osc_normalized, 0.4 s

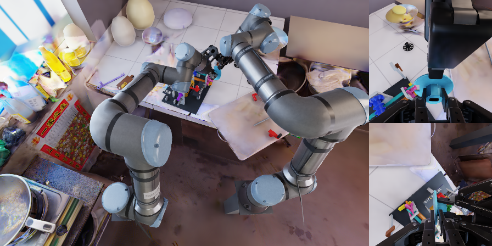R 611 -187 285, -5 41 -91, -42 82 39, 12. L 600 -153 251, 32 -52 -79, -91 -40 -10, 29. Camera -122 18 1068, 47 0 -89, -4 -100 -2

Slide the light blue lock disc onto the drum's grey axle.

[0.004, -0.054, 0.127, 0.000, 0.000, 0.000, 0.71, 0.000, 0.000, 0.000, 0.000, 0.000, 0.000, 1.00]
